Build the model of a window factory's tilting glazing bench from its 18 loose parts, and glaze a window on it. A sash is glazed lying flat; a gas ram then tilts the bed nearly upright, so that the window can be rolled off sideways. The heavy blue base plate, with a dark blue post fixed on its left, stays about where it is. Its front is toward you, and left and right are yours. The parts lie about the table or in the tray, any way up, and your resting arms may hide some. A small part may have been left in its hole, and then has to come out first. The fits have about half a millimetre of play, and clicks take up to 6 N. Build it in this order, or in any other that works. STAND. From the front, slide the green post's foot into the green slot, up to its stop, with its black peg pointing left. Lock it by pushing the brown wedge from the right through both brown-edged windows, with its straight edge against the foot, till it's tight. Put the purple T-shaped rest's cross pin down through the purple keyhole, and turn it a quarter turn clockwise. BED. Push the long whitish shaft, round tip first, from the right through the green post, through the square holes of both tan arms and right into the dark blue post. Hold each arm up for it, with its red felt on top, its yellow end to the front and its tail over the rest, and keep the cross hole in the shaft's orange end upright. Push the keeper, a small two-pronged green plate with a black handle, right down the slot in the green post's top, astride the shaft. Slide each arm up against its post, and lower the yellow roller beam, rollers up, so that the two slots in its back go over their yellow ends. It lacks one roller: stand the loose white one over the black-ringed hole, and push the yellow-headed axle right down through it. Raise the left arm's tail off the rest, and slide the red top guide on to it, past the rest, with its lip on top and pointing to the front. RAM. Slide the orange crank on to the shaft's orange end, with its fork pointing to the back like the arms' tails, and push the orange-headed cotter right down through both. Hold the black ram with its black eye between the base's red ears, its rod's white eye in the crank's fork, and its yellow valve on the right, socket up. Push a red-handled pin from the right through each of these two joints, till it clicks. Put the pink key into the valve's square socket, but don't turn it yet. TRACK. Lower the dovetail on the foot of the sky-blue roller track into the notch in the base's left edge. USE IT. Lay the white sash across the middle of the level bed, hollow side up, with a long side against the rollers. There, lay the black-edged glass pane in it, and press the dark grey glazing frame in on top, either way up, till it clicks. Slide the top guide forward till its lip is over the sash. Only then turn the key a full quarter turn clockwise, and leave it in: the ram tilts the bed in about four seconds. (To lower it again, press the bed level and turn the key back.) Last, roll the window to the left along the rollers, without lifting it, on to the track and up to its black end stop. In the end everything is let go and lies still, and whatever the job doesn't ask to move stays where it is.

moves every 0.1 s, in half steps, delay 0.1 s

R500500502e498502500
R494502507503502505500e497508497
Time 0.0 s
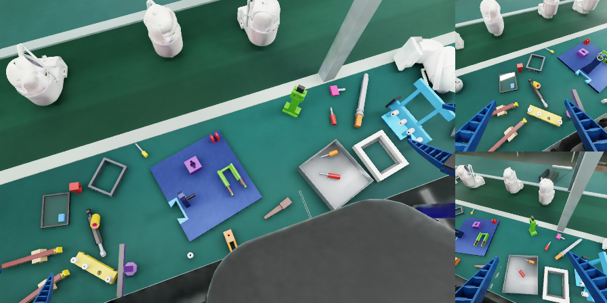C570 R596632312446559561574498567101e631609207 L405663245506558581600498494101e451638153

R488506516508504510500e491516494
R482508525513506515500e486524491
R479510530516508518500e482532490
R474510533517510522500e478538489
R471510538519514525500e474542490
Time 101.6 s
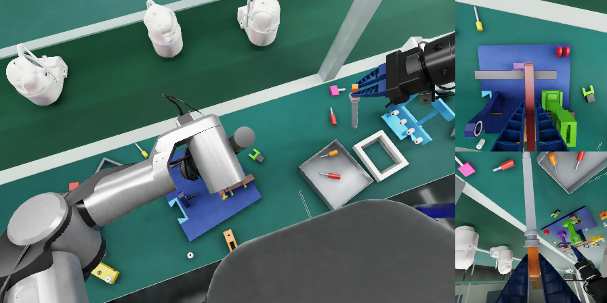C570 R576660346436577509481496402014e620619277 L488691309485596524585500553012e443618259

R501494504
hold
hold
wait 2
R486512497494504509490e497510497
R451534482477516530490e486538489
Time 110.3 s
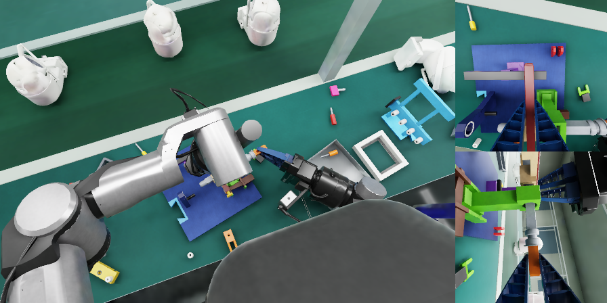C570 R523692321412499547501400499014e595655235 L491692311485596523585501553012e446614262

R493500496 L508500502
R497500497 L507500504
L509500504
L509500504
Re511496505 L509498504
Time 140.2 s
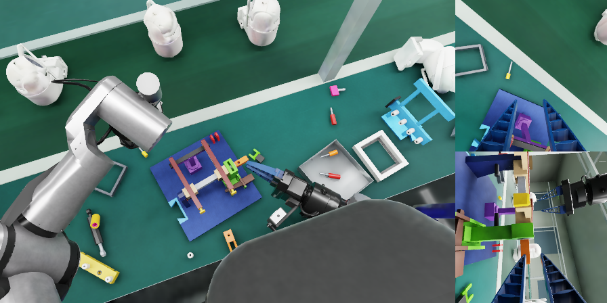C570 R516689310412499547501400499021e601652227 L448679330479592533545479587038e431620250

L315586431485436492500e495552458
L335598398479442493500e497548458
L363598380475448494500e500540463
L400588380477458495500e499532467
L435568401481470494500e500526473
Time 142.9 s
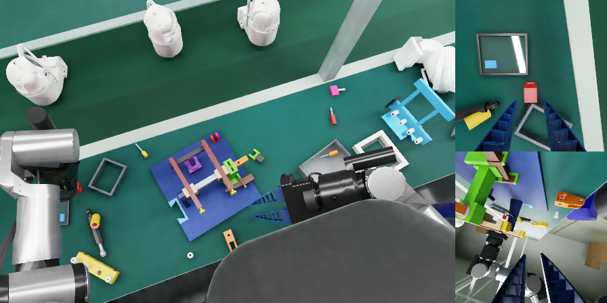C570 R519684278413547488534542416021e617642235 L399707299475597496485500599038e430634238

R549522501568454473500e520482513
R541514508554462478500e516484510
R533508510539472482500e513488507
R519506506523484489500e507492504
R507502504509494496500e504496501
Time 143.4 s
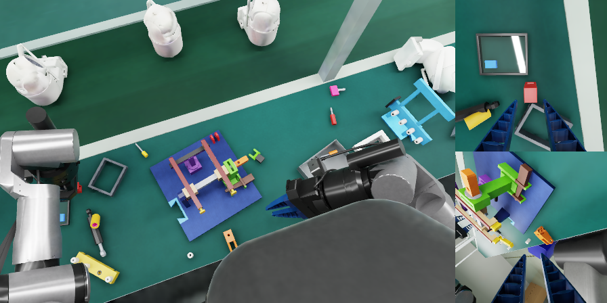C570 R529689279429570491567563461021e622638238 L399707299475597496485500599038e430634238

hold
hold
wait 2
R501506504504496499500e500500502
R502522517518488494500e495504513
R502542537536476486500e492508527
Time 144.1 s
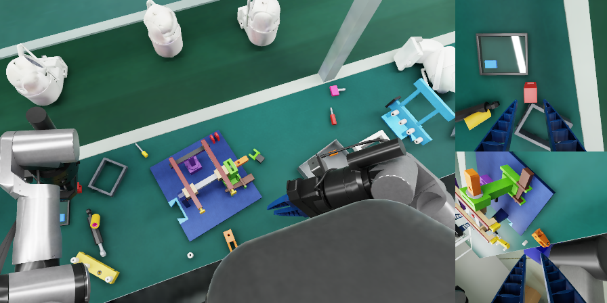C570 R530690280431572492570564467021e622638239 L399707299475597496485500599038e430634238

R502554554550464481500e487510540
R503558568561454477500e484508550
R503556583566448472500e481508555
R504548591569442469500e478506559
R503536595569440467500e478502559
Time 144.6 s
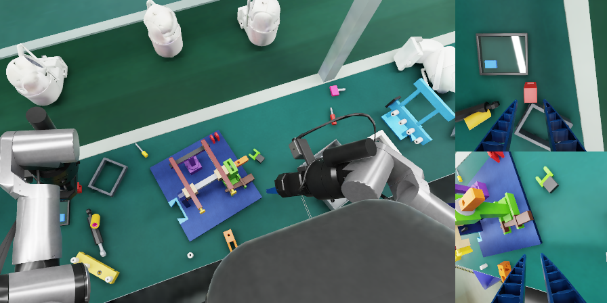C570 R532704297447585509583548528021e618640249 L399707299475597496485500599038e430634238

R501524593563444467500e480500553
R498512582554452469500e481498545
R495502565542462477500e486498536
R495498538526476485500e491498522
R498500516510492494500e495498511
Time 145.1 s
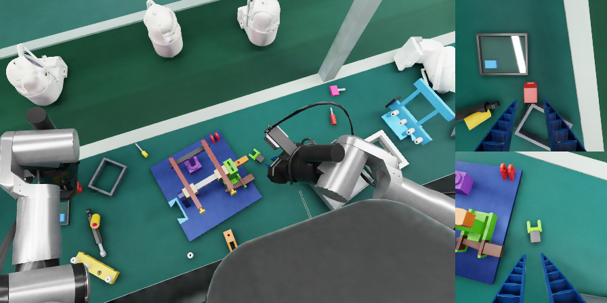C570 R533708317461586532567503574021e614640260 L399707299475597496485500599038e430634238

hold
hold
hold
hold
R495510505500500500514
R490520508500500500514
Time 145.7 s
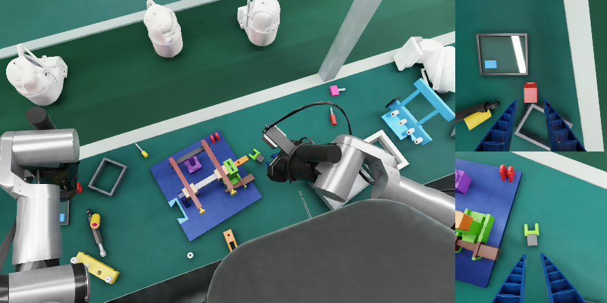C570 R532709318462586533565500576023e613640261 L399707299475597496485500599038e430634238

R488524509500500500508
R488524509
R490514506
R491512504
R490516506
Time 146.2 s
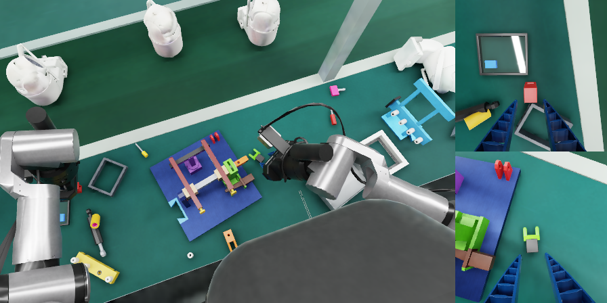C570 R530714320462586533565500576034e610642262 L399707299475597496485500599038e430634238

R493514504
R493512504
R492512506
R491514504
R493512504
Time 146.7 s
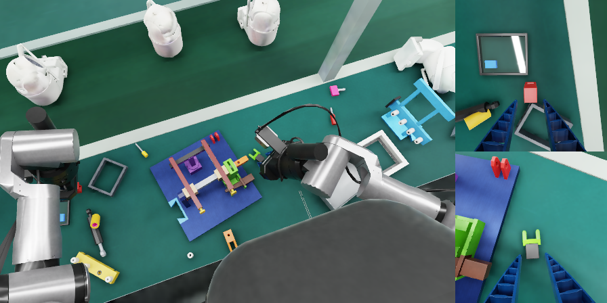C570 R529717322462586533566500576034e608643262 L399707299475597496485500599038e430634238

R493510504
R495504503
hold
R498500500502500500466
R498500500502500500466
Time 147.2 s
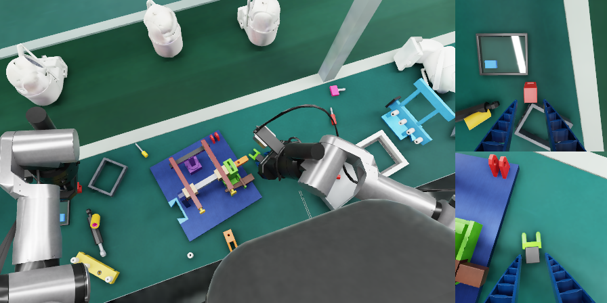C570 R528719322462586533565500576027e606644263 L399707299475597496485500599038e430634238

R499500498500500500479
R499500498500500500481
R500500498500500500481
R500500500500500500481
R500488500
R500476500
R501480504
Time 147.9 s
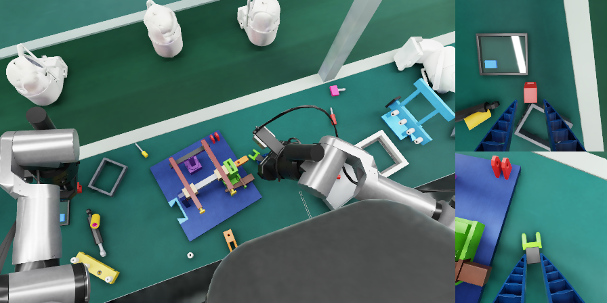C570 R528718322462586533565500576019e607644263 L399707299475597496485500599038e430634238

R501480504
R501474502
R499480504
R501492504
R501498502
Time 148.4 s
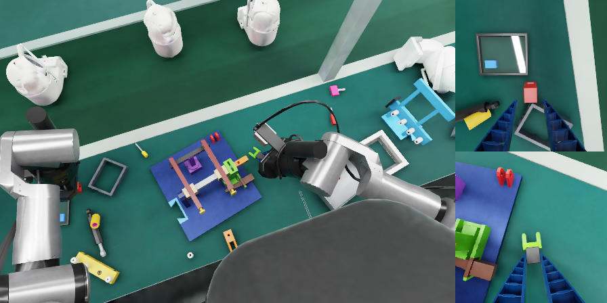C570 R528713322462586533565500576019e608643264 L399707299475597496485500599038e430634238

R501498502
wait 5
R501500502496504499490e497500505
R504502507487514501490e492498515
R505504515476528505490e485496527
R506502520466540506490e477492538
R501494523459550509490e470488549
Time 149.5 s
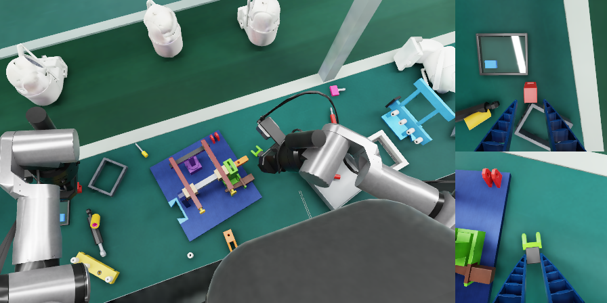C570 R529714323464589527576511565019e606642268 L399707299475597496485500599038e430634238

R493482523450560511490e467482556
R483466521444564512490e461478561
R469444518442564513490e457472562
R456426512439564515490e457468560
R449408509439560517490e458464558
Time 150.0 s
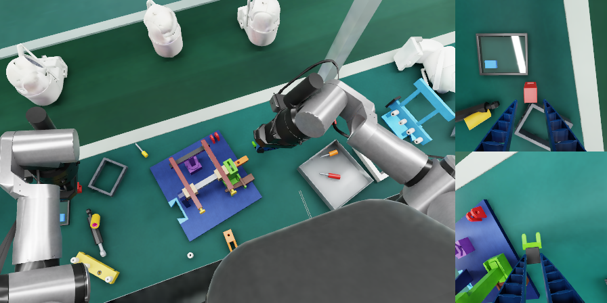C570 R525706326463593500593537502019e597636281 L399707299475597496485500599038e430634238

R444394503439552515490e459460552
R442388501443544514490e460460548
R445390498449536515490e466462539
R456402496456528512490e472468531
R468424497467518509490e478474524
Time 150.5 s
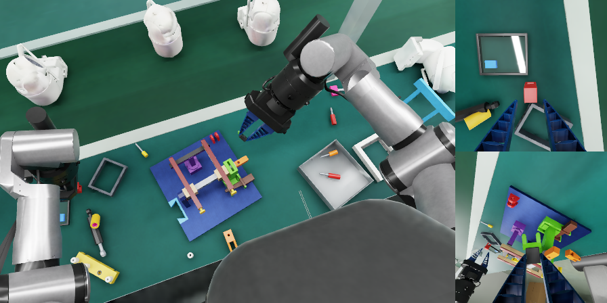C570 R512680325446580473576534445019e588628292 L399707299475597496485500599038e430634238

R478450499482510506490e484484515
R492480498494504501490e492494506
R499496498
hold
hold
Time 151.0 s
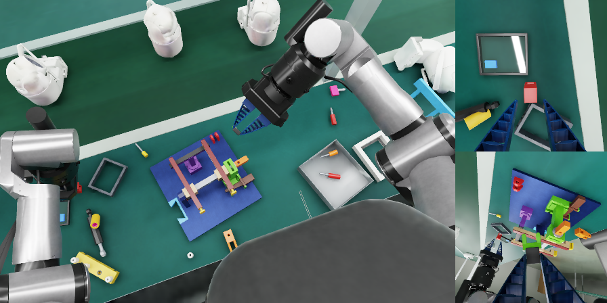C570 R509672325441575469571529436019e586626294 L399707299475597496485500599038e430634238

hold
R494512474481508504490e500514492
R483530424444526510490e512544468
R480542393417540514490e523568444
R490538411428536510490e523558446
R499520461464518504490e513528472
R500506492491504502490
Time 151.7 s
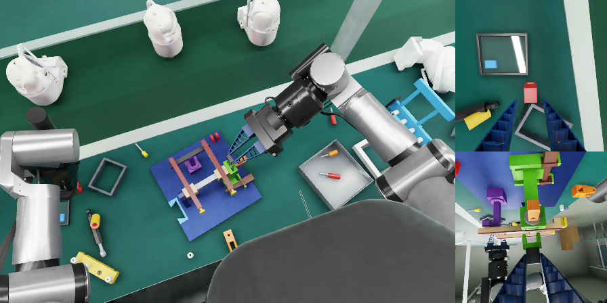C570 R505678308427551454553499415019e589634287 L399707299475597496485500599038e430634238

hold
hold
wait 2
R500502498500500498490
R500504498
R502508500503500497490
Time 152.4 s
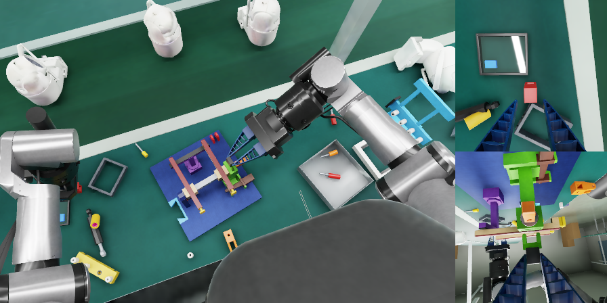C570 R505678307427550453552497415019e589635286 L399707299475597496485500599038e430634238

R502510500
R502510500
R502510500
R500510500
R500510500
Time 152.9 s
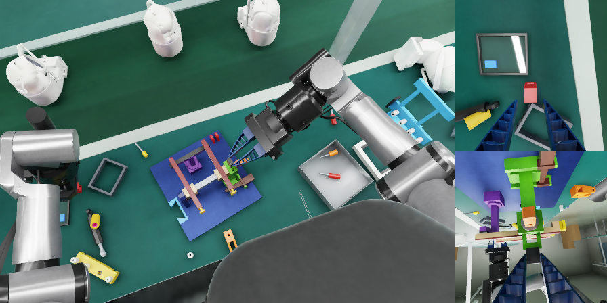C570 R505680308427551454552498415019e589635286 L399707299475597496485500599038e430634238

R500508500
R500504500
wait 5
R500504500
R500508500
R500510500
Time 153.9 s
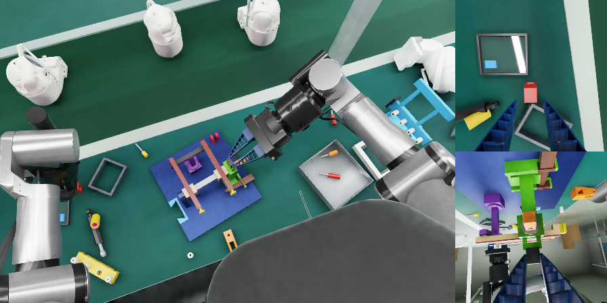C570 R505681308427551454552497415019e589636286 L399707299475597496485500599038e430634238

R500508500
R500506500
R500506500
R500506500
R500508500
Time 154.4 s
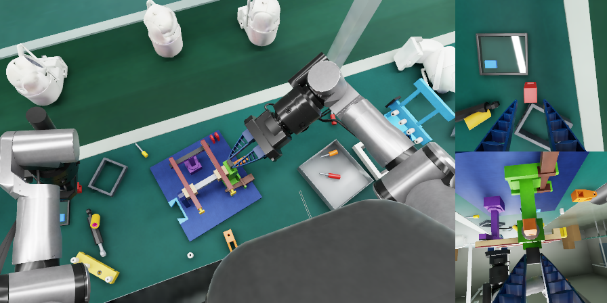C570 R505683308427551454552497415019e588636286 L399707299475597496485500599038e430634238

R500508500
R500504500
R500504500
R500506500
R500506500
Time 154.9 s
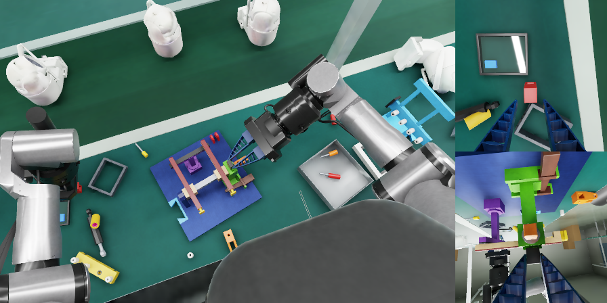C570 R505684308427551454552497415019e588636286 L399707299475597496485500599038e430634238

R500506500
R500508500
R500508498
R502506499
R502506499
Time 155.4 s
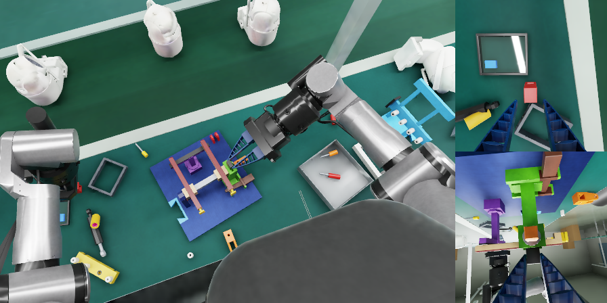C570 R505685308427551454552498415019e587636286 L399707299475597496485500599038e430634238

R502508499
R502508500
R502506500
R502506500
R502506499
R502506499
R502506500
R502506500
